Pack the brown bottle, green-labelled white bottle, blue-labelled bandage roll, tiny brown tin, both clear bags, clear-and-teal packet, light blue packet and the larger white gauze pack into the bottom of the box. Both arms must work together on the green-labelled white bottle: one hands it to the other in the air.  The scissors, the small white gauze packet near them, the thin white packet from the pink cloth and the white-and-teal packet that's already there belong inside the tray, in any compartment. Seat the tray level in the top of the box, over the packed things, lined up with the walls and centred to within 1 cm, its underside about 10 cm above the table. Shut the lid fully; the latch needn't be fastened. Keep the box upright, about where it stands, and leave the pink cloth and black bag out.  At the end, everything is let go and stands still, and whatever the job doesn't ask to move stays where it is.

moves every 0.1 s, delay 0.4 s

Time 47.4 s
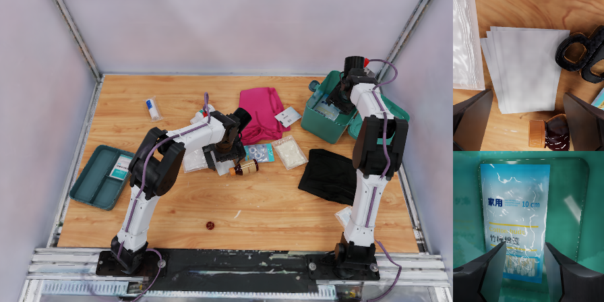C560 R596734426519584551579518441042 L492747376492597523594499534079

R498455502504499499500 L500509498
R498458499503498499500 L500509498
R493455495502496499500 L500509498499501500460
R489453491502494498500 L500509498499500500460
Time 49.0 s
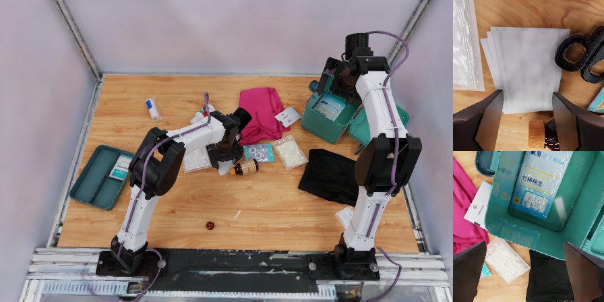C560 R580701410506584554595512471086 L492747376493597523594499533054

R471512477495482497500 L500507497
R467513475495481497500 L500507497
R465513475495480497500 L499507497
R470513479495483497500 L499507497
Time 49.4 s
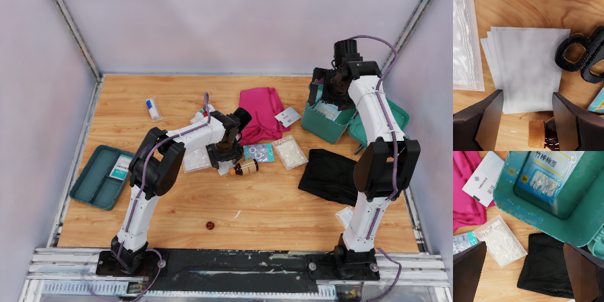C560 R572704403500587549599507487086 L492747376493597523594499533054

R468518479496481497500 L499507497
R469524478495480497500 L500507497
R471536477495480497500 L500507497
R470540483497480498500 L500507498
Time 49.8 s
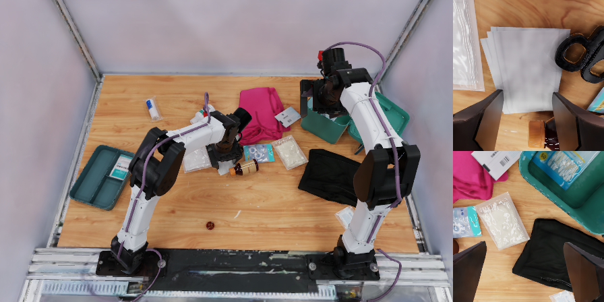C560 R563705395494589544600504505086 L492747376493597523594499533054

R478531493499486499500 L499507497
R483533501501489499500 L500507497
R486535506502491500500 L500507498
R487540504501491500500 L499507498
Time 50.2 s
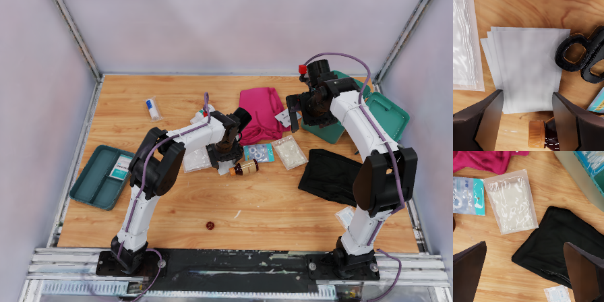C560 R557712387491592538598502520086 L492747376493597523594499533054

R488540504500492500500 L500507497
R488535507501493501500 L500507497
R489533508501495501500 L500507497
R490533507499496501500 L499507497
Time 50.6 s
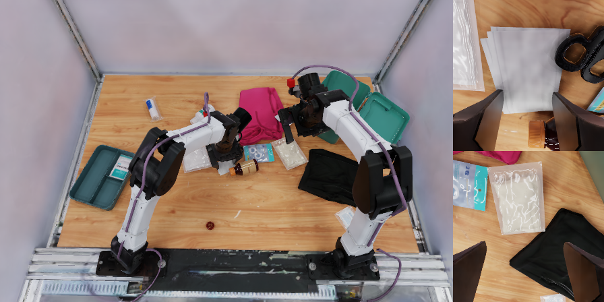C560 R554721384489593535595500530086 L492747376493597523594499533054

R491532505498496500500 L499507498
R491531504498496500500 L500507497
R492531502497496500500 L500507497
R492530501497497500500 L500507497
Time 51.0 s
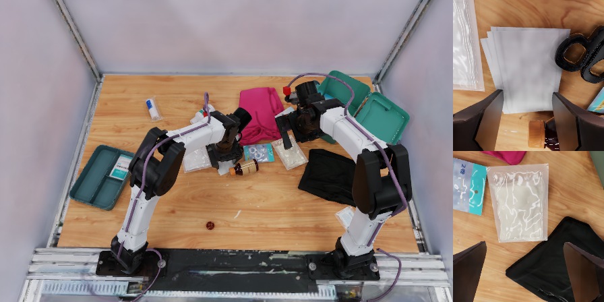C560 R553727384487592537594500534086 L492747376493597523594499533054

R491530501497497500500 L500507497
R492530500496497500500 L500507497
R492527500496497500500 L500507497
R492524500496498500500 L500507497
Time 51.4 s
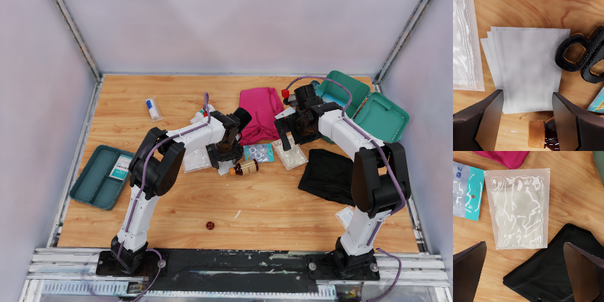C560 R553730385486592537593499536086 L492747376493597523594499533054

R492522499496498500500 L499507497
R493521499496498500500 L499507497
R493521498496498500500 L500507498
R493521498496498500500 L500507498
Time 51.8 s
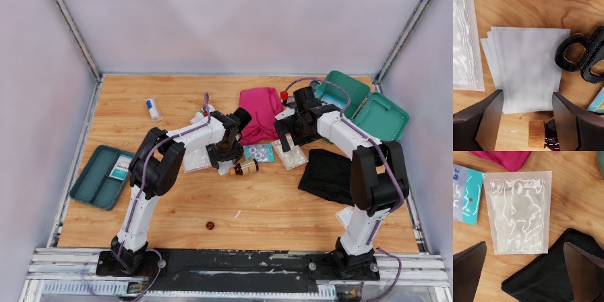C560 R553733386486592537593499537086 L492747376493597523594499533054

R493521498496498500500 L500507497
R493521497496498500500 L500507497
R493521497496498500500 L499507497
R494519497496499500500 L500507497
R495515498497499500500 L500507497
R495512499 L500506498
R495512499497499500500 L499507497
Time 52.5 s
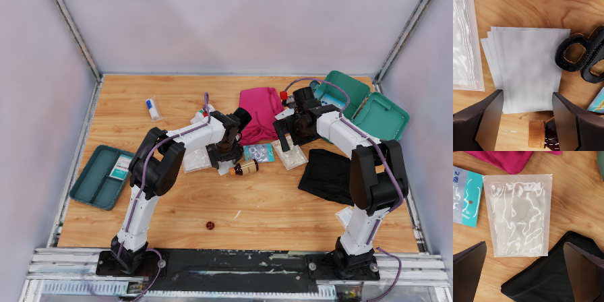C560 R552734386486592537593499538086 L492747376493597523594499533054

R495512499497499500500 L500507497
R495512499497499500500 L500507497
R495512499497499500500 L500507497
R495512499497499500500 L499507497
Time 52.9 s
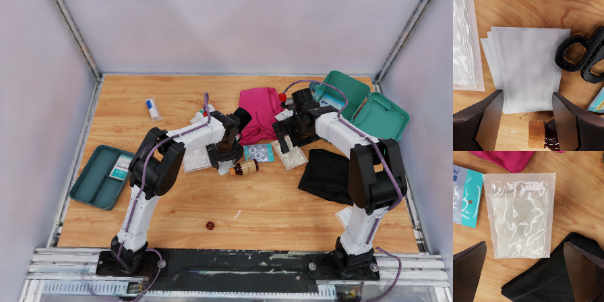C560 R552735386486592537593499538086 L492747376493597523594499533054

R495512499 L500507497
R496510499 L500507498
R497505500 L500507497
R498499502 L499507497
R499497503 L499507497
R499497502 L500507498
R499497502 L499507498
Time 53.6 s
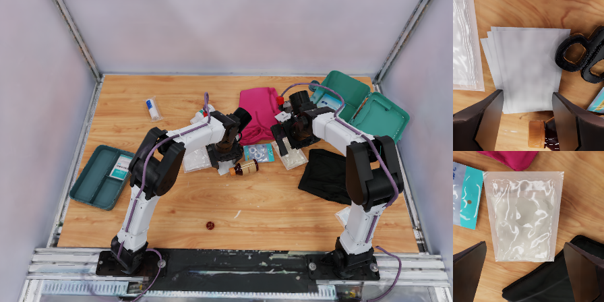C560 R551739385486593533592500539086 L492747376493597523594499533054

R499497502 L500507498
R499497502 L500507497
R499497502 L500507497
R499497502 L499507498
R499497502 L500507497
R499497502 L500507497
R500497502 L500507497
R500497502 L500507497
R500497502 L500507497
R500497502 L500507497
R500497502 L499507498
R498498501504501494500 L499507497
R496499500507501486500 L500507497
R495499500509501482500 L496497496
R498500498510502479500 L492487494
R507502499507504484500 L491472493
R514503499505506488500 L490458493499501500490
R516503500503507492500 L490448493
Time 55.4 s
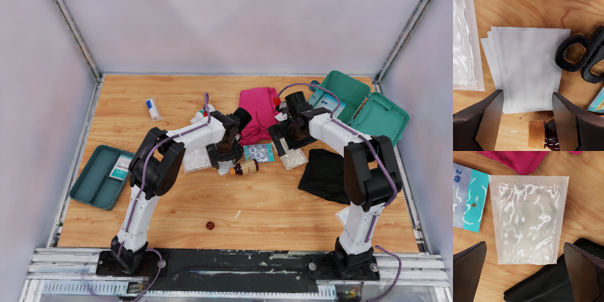C560 R548738385489593536591495541086 L492747376493597523594499533054

R514510499502506494500 L485437494500504499490
R513516499501505495500 L482429497503505496490
R512517498501505496500 L483437496503505496490
R511517499500505496500 L474450494503506496490
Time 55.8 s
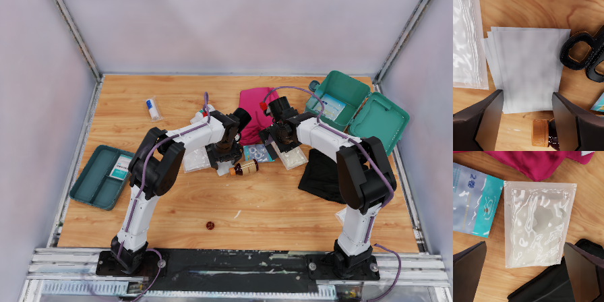C560 R545738385499591541588482543086 L490746375491597521594502533054

R511518499500505496500 L466465490502507497490
R511519499500505496500 L459476487501509498490
R511518498500504496500 L455481487501509498490
R511516497499504497500 L458482491503510496490
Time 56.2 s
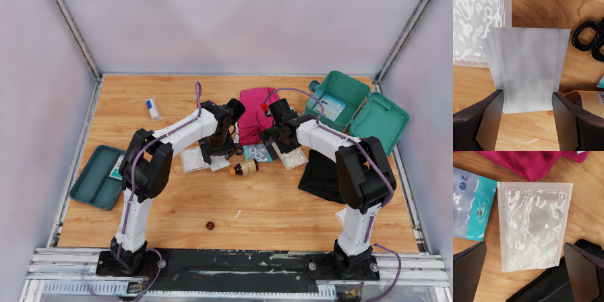C560 R546740385501590543589480542086 L485735375491597521595502530054

R511513498500504497500 L460483492504511496490
R510511498500504497500 L474483495505509495490
R510510496499504497500 L474483496505510496490
R510508496499504496500 L472484496505510495490
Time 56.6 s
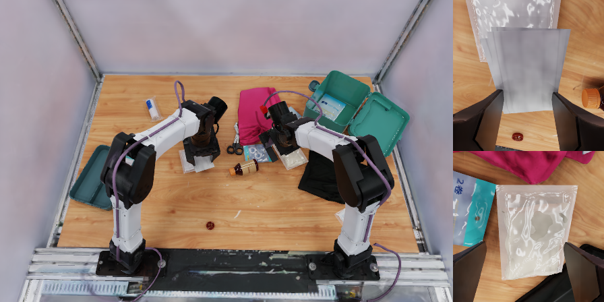C560 R546743385501590543589479541086 L472732371490598518597505525054

R511507496499504496500 L463487493504511496490
R510507496499504496500 L471485495504508496490
R511506496499504496500 L472485496505510496490
R511505496499504496500 L473486496505511496490
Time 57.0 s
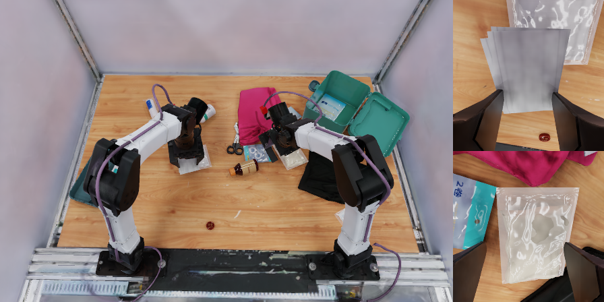C560 R546744386501590544589479541086 L460732369492598518598504518054

R511504496499504496500 L464489492504512497490
R511504496499504496500 L471488495504509497490
R512503496499504496500 L472488495505510497490
R513503497499504496500 L472489495505511497490
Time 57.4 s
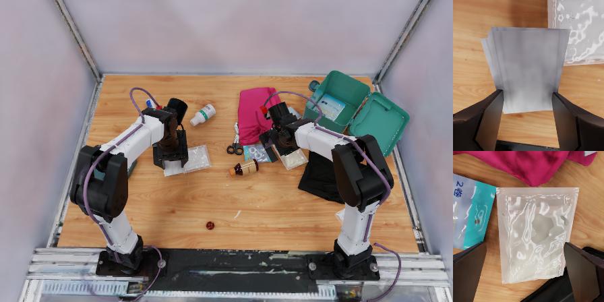C560 R546744386501590544589479541086 L449732367494598518599504512054

R514502497499504496500 L464490492505512497490
R513502497499504496500 L471489495505509498490
R514502497499504496500 L472489496505510498490
R516502498499504496500 L473490496505512497490
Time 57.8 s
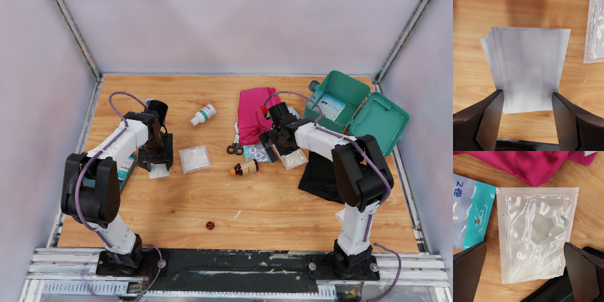C560 R546744386501590544589479541086 L438733365496598517600503506054

R517502499499504496500 L465491493505513497490
R517502499499503496500 L472490494505510498490
R517502499498503497500 L473490495505511498490
R517502499498502498500 L473490496505513498490
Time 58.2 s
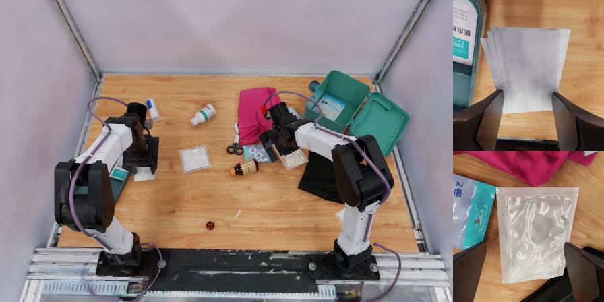C560 R546744386501590544589479541086 L426733363497599517600503500054

R517503499498502499500 L466492494505513497490
R514503498497501499500 L472492494505510498490
R511504498496501501500 L473493494504511498490
R509505497496500503500 L474493494504513498490
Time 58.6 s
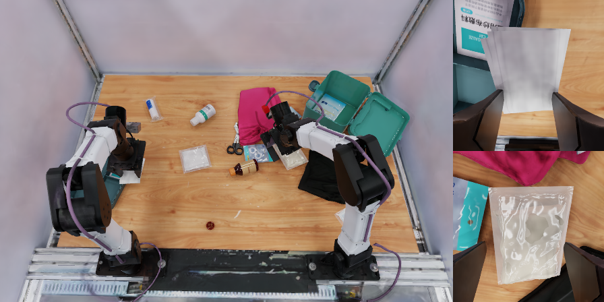C560 R548744386502590544589479540086 L415733361498599516600503494054

R510506497495500505500 L467493493504514498490
R509506497495500504500 L474493495503510498490
R509507497495500505500 L474494496503511498490
R507509497494499507500 L473494498503512498490
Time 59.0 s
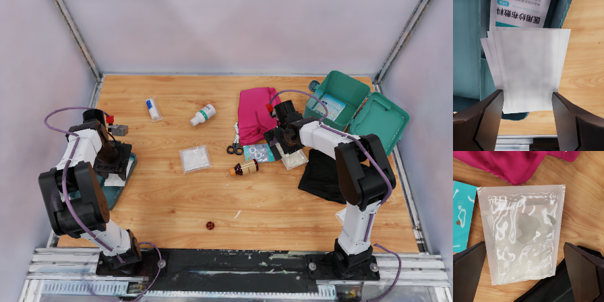C560 R550744387501590543590481539086 L404733359500599516599502488054

R507509497494499507500 L473491500504512498490
R508510497493499508500 L469489500504510499490
R507510498493499507500 L474488502504510498490
R506509498494499506500 L482489503504509498490
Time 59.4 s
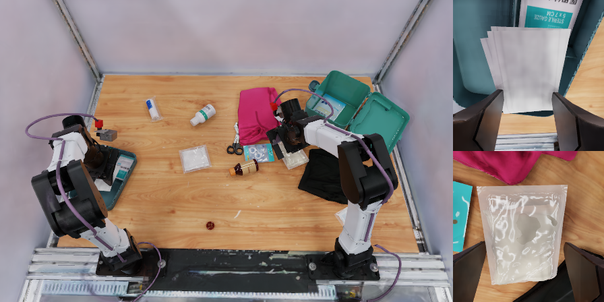C560 R551745387494591541591489539086 L393735355502599515598501480054

R506508498496499503500 L485491502504507498490
R505505499497499502500 L489492502504506498490
R505505499 L492491504504505498490
R505505499 L495493505504504498490
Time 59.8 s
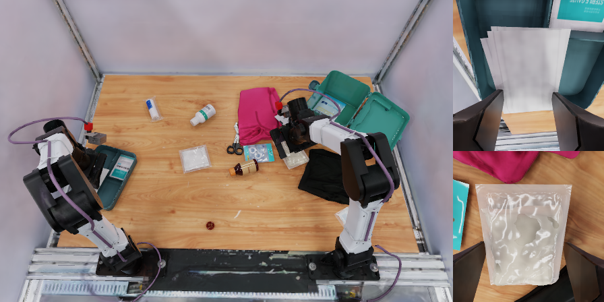C560 R552746387487592537592497539086 L383735354502599515597502475054

R506505499 L498495506504503498490
R506506499 L501496507505503498490
R506506499 L501497507505502498490
R506506499 L501499508505501498490
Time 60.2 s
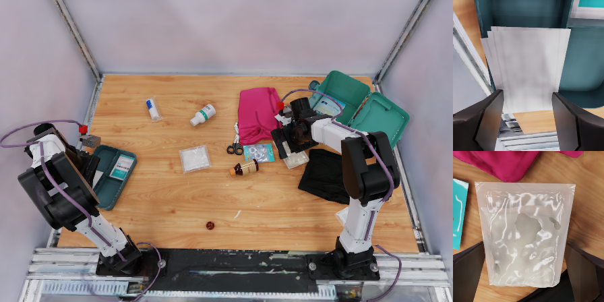C560 R552747387484592535592501540086 L378737353503599514596501471054

R506506499 L502501507505501498490
R506506500 L503501506505501498490
R506506499 L504498505505501498490
R505506499 L505497504504501498490
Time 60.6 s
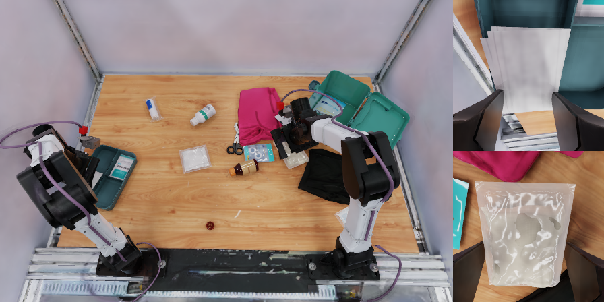C560 R552747387484592535592501540086 L377738353504599514595501469054

R504506498498501498460 L506496503504500497490
R504506498498501498460 L506496503504500497490
R504506498498501499460 L506496503504500497490
R504506498498501498460 L506496503504500497490
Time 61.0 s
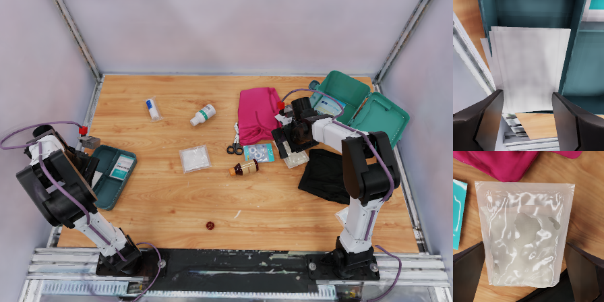C560 R552747387483592535592501540086 L376739354503599515595501469054

R504506498498501498460 L506496503504501497490
R504506497 L506496503503501497517
R504506498 L505496502503500498517
R504506497 L505496502503500498516
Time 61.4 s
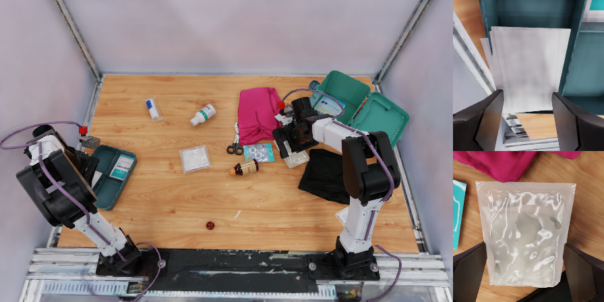C560 R552747387483592536592501540082 L376739354503599515595502469054

R504506498 L505495501
R504506497 L505496501
R504506497 L504495501
R504506498 L504495501
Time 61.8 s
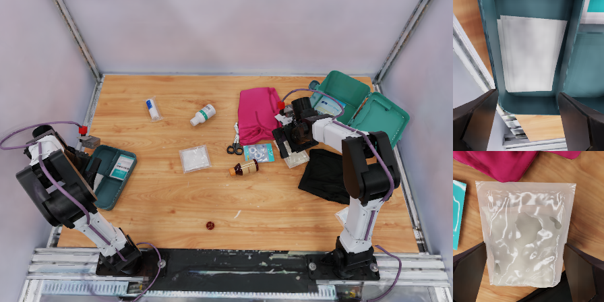C560 R552747387483592536592501540081 L377739354504599516595501469069

R504506498 L504495502
R504506498 L504495502
R504506498 L504495502
R504506498 L504495502
R504506497 L504495502
R504506497 L504495502
R504506497 L503495501
R503506497 L502495500
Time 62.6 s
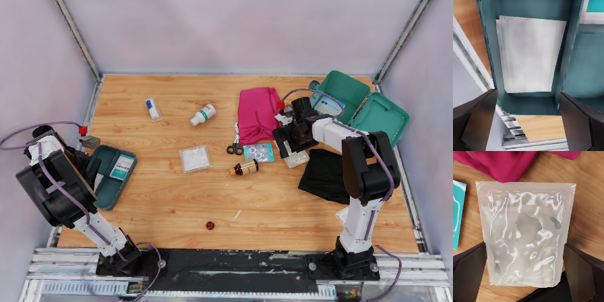C560 R552747388483592536592501540081 L377739354505599516595500469070

R503506497 L501495500
R503506497 L501495500
R504506496 L500495500
R503506496 L500496500
